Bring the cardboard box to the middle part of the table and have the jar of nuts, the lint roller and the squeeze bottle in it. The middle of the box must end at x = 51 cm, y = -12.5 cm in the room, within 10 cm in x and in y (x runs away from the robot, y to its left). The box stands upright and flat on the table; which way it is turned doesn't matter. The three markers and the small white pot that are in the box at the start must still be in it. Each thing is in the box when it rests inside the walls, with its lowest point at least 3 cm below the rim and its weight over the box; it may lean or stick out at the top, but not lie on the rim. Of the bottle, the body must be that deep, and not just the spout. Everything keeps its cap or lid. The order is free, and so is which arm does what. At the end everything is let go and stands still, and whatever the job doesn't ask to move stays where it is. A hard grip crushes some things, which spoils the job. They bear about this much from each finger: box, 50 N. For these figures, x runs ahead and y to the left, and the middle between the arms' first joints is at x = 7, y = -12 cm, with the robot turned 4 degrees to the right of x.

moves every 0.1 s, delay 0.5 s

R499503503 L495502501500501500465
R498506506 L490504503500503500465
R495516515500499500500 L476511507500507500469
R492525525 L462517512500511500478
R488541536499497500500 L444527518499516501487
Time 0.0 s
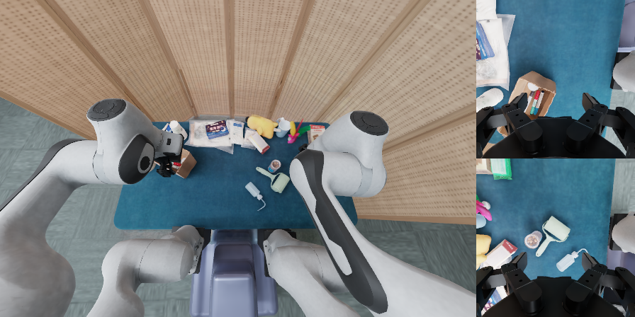C569 R564643291500600502495502400085e558558172 L437642296500600500499500400085e433558178

R484554543498497500500 L433535521499519501500
R482565544497497501500 L428544522498522501500
R482572544497497501500 L428551523498523501500
R485569538497498501500 L436553522498521501500
R487564534 L444553520498519501500
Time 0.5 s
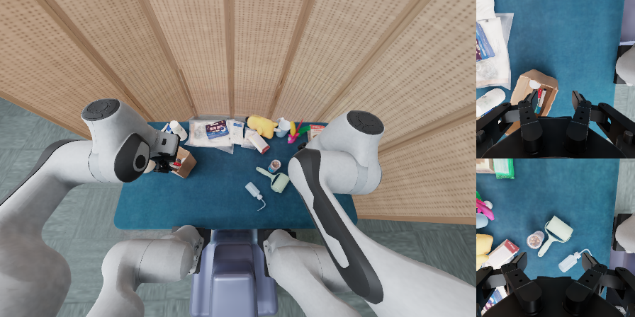C569 R564647295500600503497503400085e558556178 L430644298501600501490501400050e432557181

R489553527 L455547517498516502500
R490544523499500501500 L464542514498514502500
R492531517 L474531511498510502500
R493522513 L482522509499507502500
R494513510 L489513507499505501500
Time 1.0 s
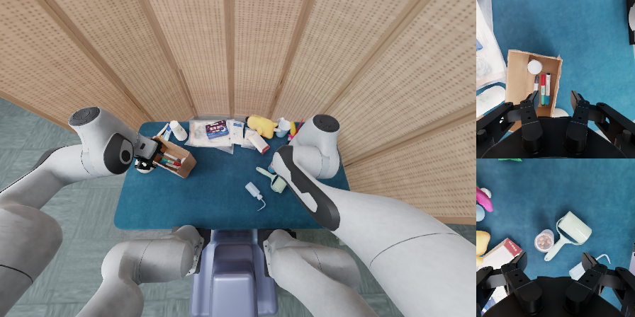C569 R560670308501600501501501400085e559551201 L406661305502600501466502406050e429552196

R494507507 L494506505500503501500
R494504506 L496503504
R494503505 L497501503
R494503504 L498501502
R494504504 L498502502
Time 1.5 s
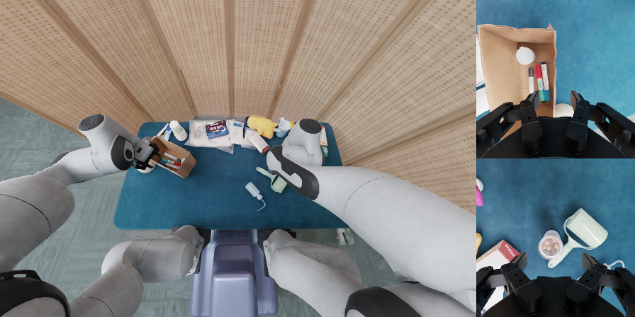C569 R559681312500600499502499400085e559550215 L397672308500600499456499410050e427550210

R495504503 L498502501
R497503502 L499502501
R499502501
hold
hold
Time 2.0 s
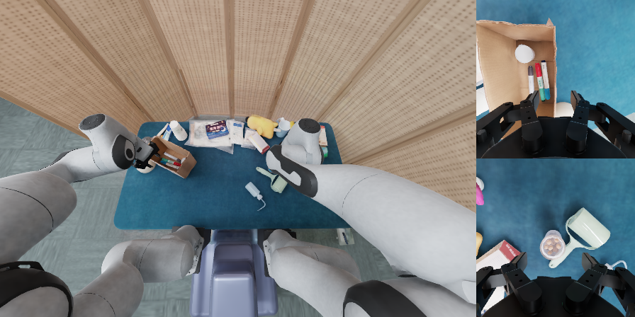C569 R558681313500600500502500400085e559550217 L396672308500600499455499411050e427550212

hold
R500506500 L500507500
R500513500 L501514499
R500529500 L502530499
R500543499 L504544497
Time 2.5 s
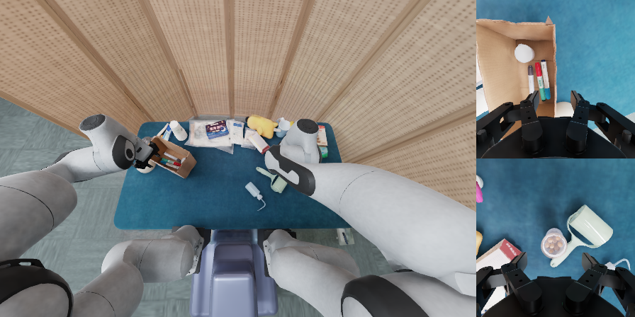C569 R557682314500600500501500400085e559550219 L396673309500600499454499411050e427550213

R500546497 L505546496
R500543496 L505543496
R501533496 L504532497
R501523497 L504524498
R501513498 L504514499
R501505498 L504508498
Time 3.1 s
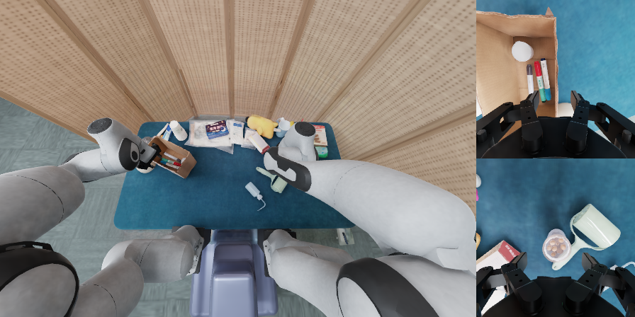C569 R557691315500600501501501400085e559551225 L395681309498600500454499411050e426550219

R501501499500499500460 L505503498501499498460
R501499499500499500460 L505501498501499497460
R501499499500499500460 L505501498501499497460
R501499499500499500460 L505501498501499498463
R501499499500499500460 L504501498501499498472
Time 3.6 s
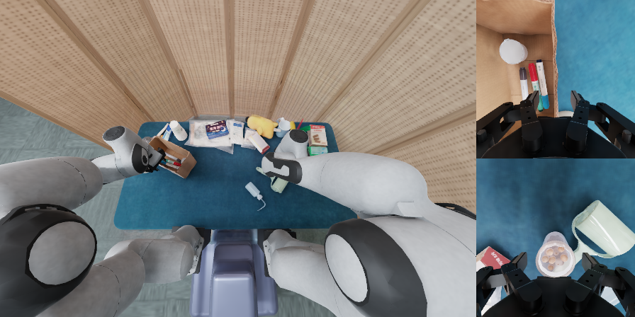C569 R557700314499600500501500400085e559554234 L395690309498600498454497411050e426551228

R501499499500499500460 L503500498500499499481
R501499498500499500460 L503500498500500499490
R501499498500499500460 L502500498
R501499498500499500460 L502500498
L502500498
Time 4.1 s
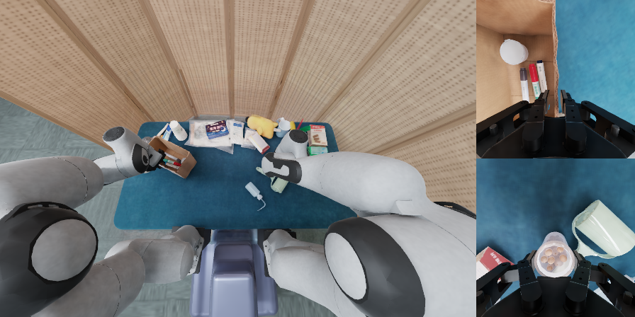C569 R557700314499600500501500400053e559554234 L395691309499600499454498411014e427551228

L502500498
L502500498
L502500498
L502500498
L502500498
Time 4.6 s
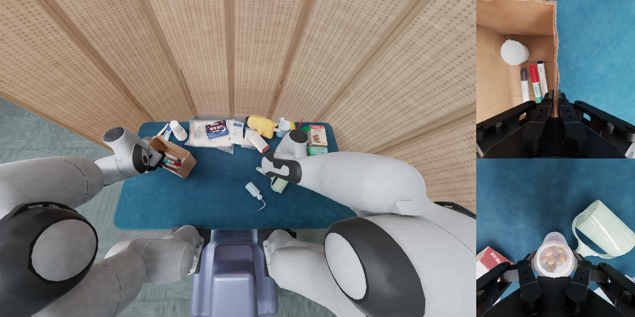C569 R557700314499600500501500400052e559554234 L396691309500600499454499411004e427551228

L502500498
hold
hold
hold
hold
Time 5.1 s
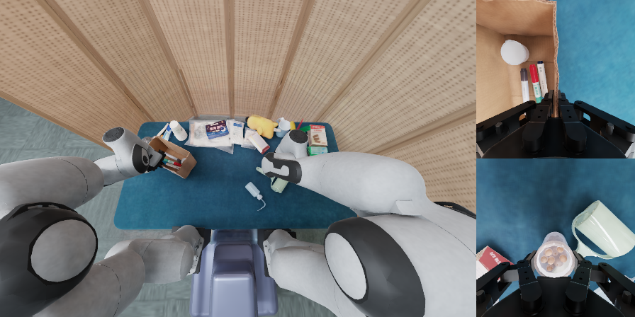C569 R557700314499600499502499400052e559554234 L396691309500600499454499411004e426551228

hold
R500499500 L503494499
L506488498
R500497500 L517475496500502500496
R500495500 L526462495500504501496
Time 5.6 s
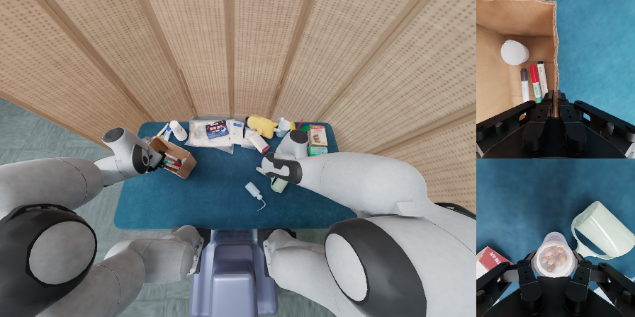C569 R557700314499600500502500400052e559554234 L396691308500600499454499411004e427551228

R500491500 L540462495501514501496
R500489499 L551465495502523502496
R500485498 L560475496503533502496
R500483498 L565483497502540502496
R499479498 L566488500502544502496
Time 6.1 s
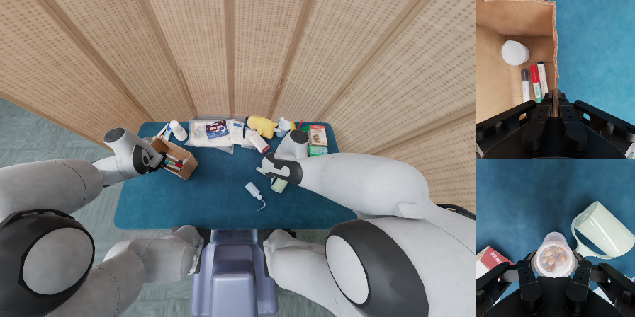C569 R557699314499600500502500400052e559553233 L401689307502600497451498413004e427551224

R498477498 L565491504502546502496
R496475498 L563492509502547502496
R493473498499501500490 L562492513502548501496
R489473498 L561493518502547501496
R485474497499503500490 L560494523502547501496
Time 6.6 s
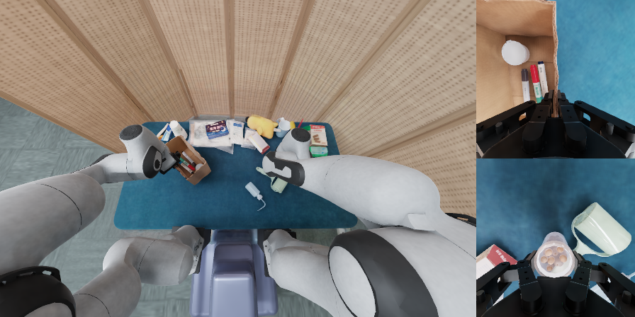C569 R557695314499600501502501400052e559552229 L424682304501600498421500438004e428550212

R480475497499504500490 L554496527502542501496
R476476497499505500490 L549499530502538501496
R472477497499506500490 L537508529501528500496
R470477496498506500490 L528516528501521500496
R469476496498506500490 L515519524501512501496
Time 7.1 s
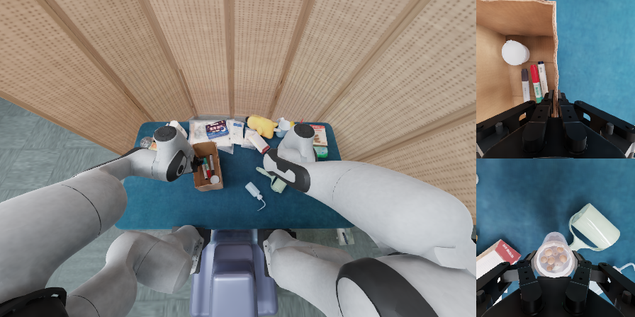C569 R556686314500600501503501400052e559551221 L449682304500600498400500495004e429550213

R468476497498506500490 L507519522501507501496
R468476498499507500490 L504512520502503501496
R468476498499507500490 L503505519
R468477498499507500490 L503499518
R467477497498506500490 L503496518
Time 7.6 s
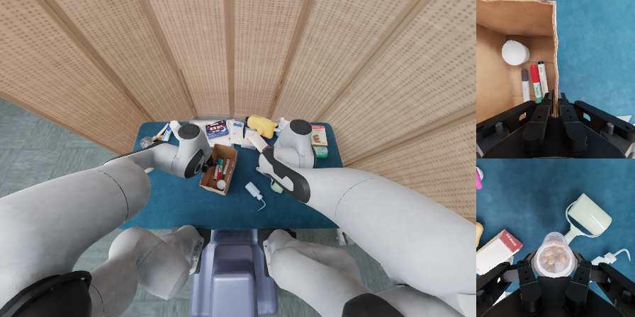C569 R548679312500600501499501400052e558550213 L463685308500600499405500532004e433550221

R467478497498506500490 L503499517
R466479497498506501490 L503503515
R466480497499507501490 L501508510
R465481497499507500490 L500510506
R465481496499507500490 L500508504500500500532
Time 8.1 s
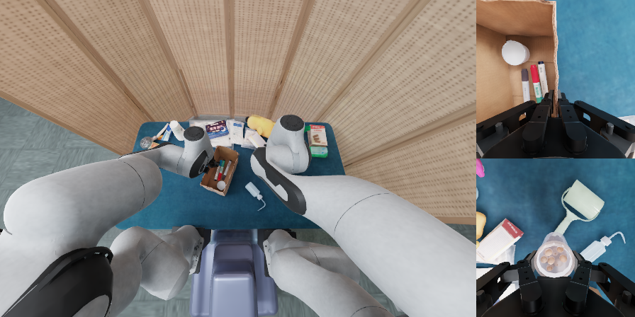C569 R538671311500600501494501400052e556550208 L463689309499600499406499534004e436551226

R464482496498506500490 L500505504500500500532
R463483496498506500490 L501496504500500500529
R463483497498506500490 L500490504500500500521
R463485497498507500490 L500475502500500500512
R462486496498507500490 L499460500
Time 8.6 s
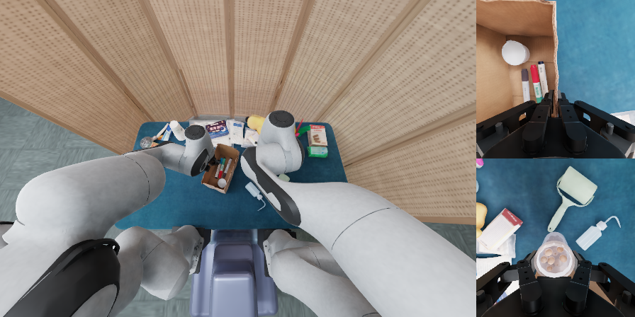C569 R528665309500600502489502401052e556550204 L463690311499600500406499534007e437551228

R462487496498507501490 L494442497499499500500
R461488496498506501490 L488430495499498499500
R461489496498506500490 L469433491499494496500
R461490496498506500490 L450440487499491494500
R460492497497506500490 L429453483498487490500
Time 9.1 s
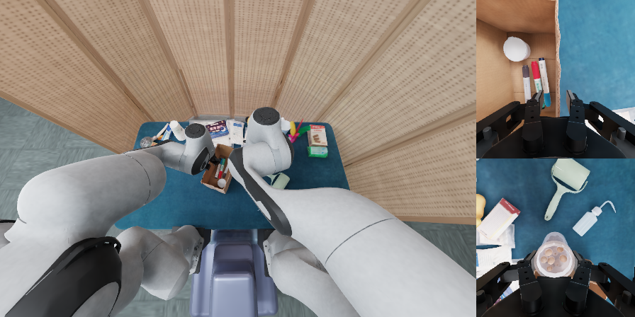C569 R517660308500600502485502401052e555550203 L464686313500600501406499535036e436551225

R459494497497506500490 L417462479497485487500
R458496498497506501490 L414468475497484485500
R458498499497507501490 L416471473497483484500
R458499498496506501490 L426474474498485485500
R459499498496506500490 L435475476498486486500
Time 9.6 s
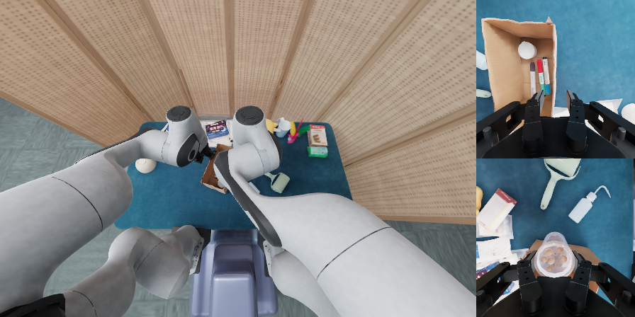C569 R505656306500600503481503402052e553550203 L456664313506600500404505528036e427551210

R460500499496506500490 L447479481498488488500
R461500499497506500490 L456481485497490490500e486508483
R464501500497505500490 L468486489497493493500e486507489
R466501500497505500490 L477490492497495495500
R469501500497505499490 L488494494498498498500
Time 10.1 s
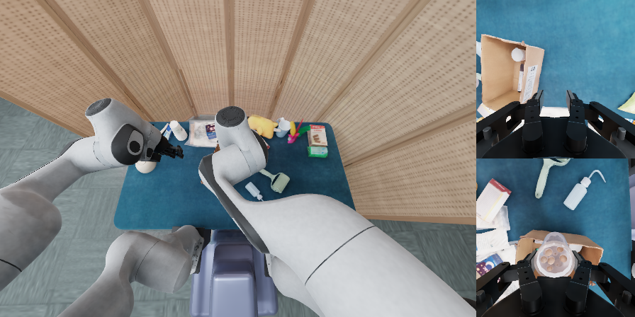C569 R495655304500600503477503403052e552550204 L428654308522597500403522510036e418553196

R470501500497505499490 L494497495
R472501501498504499490 L497499495
R474502502498504499490 L497500495e488505496
R477502502498503498490 L496500494e487506495
R479502503498503498490 L495499495
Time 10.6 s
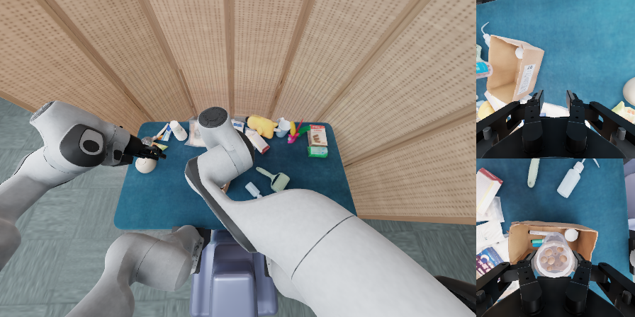C569 R483654302499600502472502404052e550550208 L414649304534594502406534499036e414556190

R481502503499503498490 L496498496
R482501503499503498490 L498498498
R484501503499503498490
R485501503499503498490 Le491504498
R488501503499503498490 Le491504499
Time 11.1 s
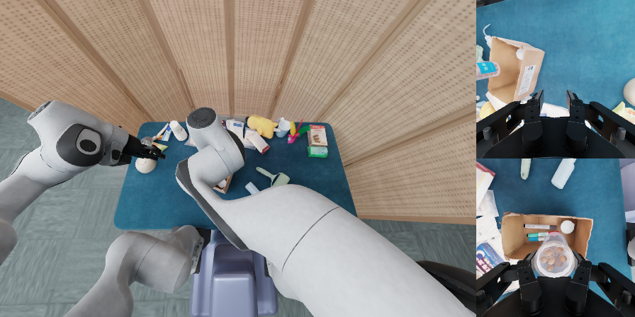C569 R477654301498600501470501404052e549550211 L414649304534594501406534500036e413556190

R489501504499502498490
R491502504499502498490
R492502504499502498490
R492502504499502498490
R492501504499502498490
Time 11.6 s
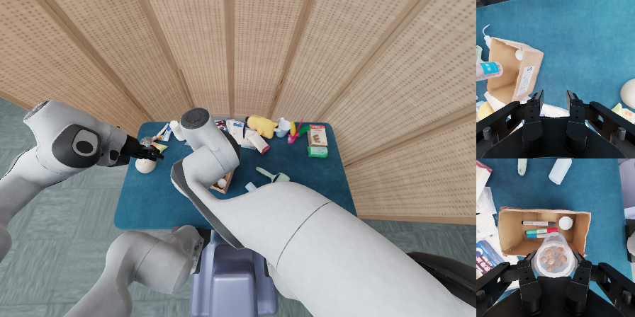C569 R473654301498600501469501405052e548551213 L413648303533594500406533499036e410558189

R493501503498502498490
R495501502
R498501502
hold
hold
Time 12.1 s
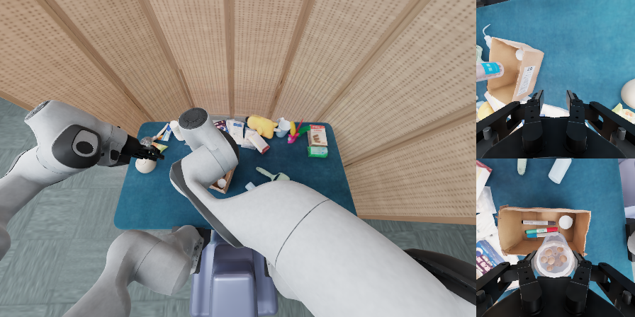C569 R472654301499600502468501405052e548551215 L413648303534594501406534499036e409558188

R502499500
R502498499
R501499499
R501499499
R502499499
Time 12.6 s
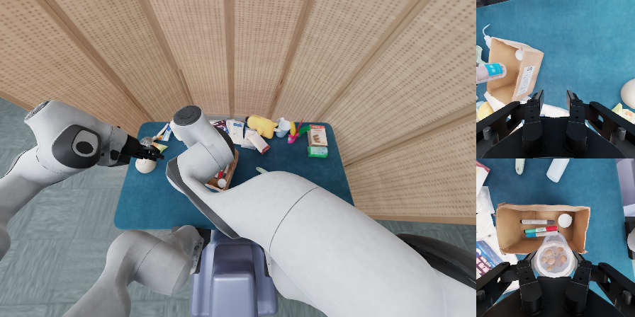C569 R470655302500600499467499406052e547551218 L413648303533594501406533499036e409558188

R502499499
R502499499
R502499499
R502499499
R502499499
R502499499
R502500499
hold
R501501499
R501501499
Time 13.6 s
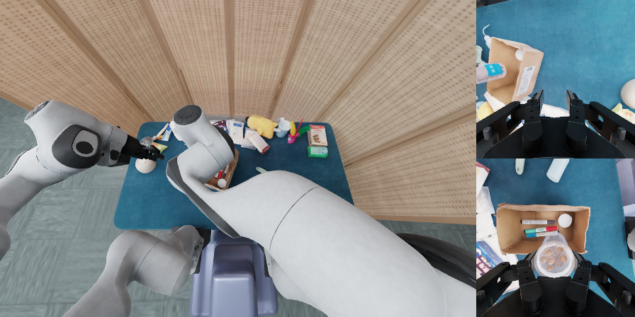C569 R471655302500600500467499406052e547551218 L413648303533594501406533499036e409558188

hold
R498506499
R495511499
R493527499
R491542500501501501490
R489559503
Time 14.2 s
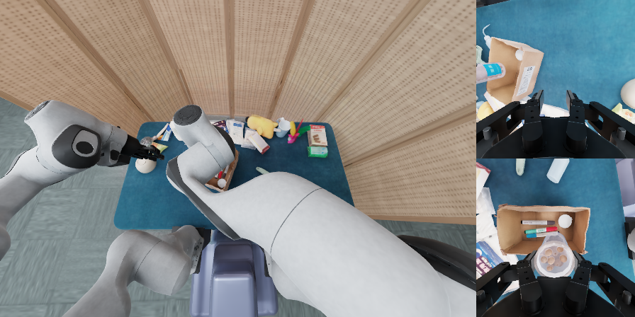C569 R471655302500600500467500406052e547551218 L413648303533594501406533499036e409558188

R488570504
R488574505
R487574505
R487564505
R487555505
R488542505
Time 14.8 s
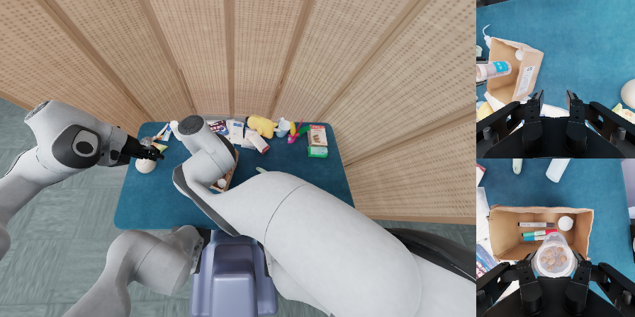C569 R472667301501600501467501406052e546552222 L413648303533594501406533499036e409558188

R490532504
R492524503
R495527498
R496526496
R497526495
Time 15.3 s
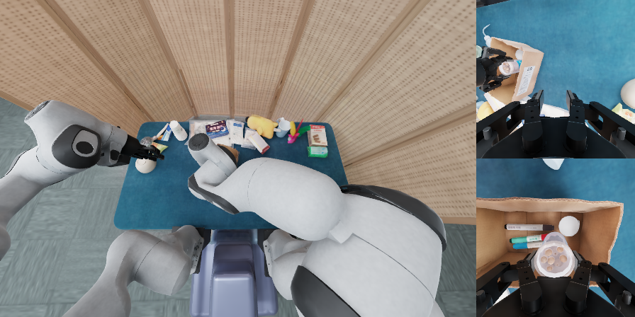C569 R471689301502600500467500405052e542556234 L413648303533594501406533499036e409558188

R498525493497501500490
R499524492497501500490
R499524492497502500522
R499524492496502500522
R499524492496502500522
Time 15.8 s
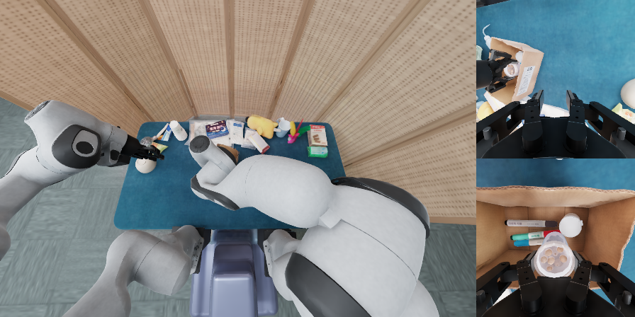C569 R470689303500600503467503406052e541557237 L413648303533594501406533499036e409558188

R498521494497502500515
R494512500499501501507
R493503504
R494497505
R495494505
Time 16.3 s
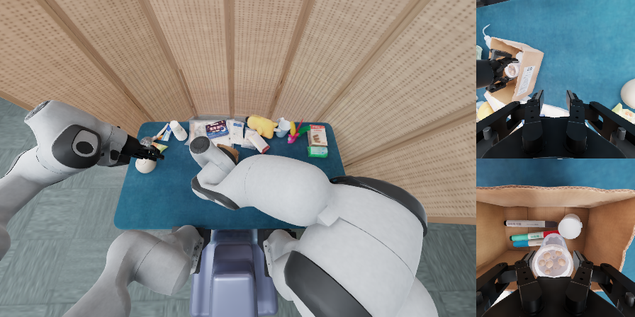C569 R470691302501600502467502406063e541557238 L413648303533594501406533499036e409558188

R496494504
R498496503
R501498501
R502499500
R503500499
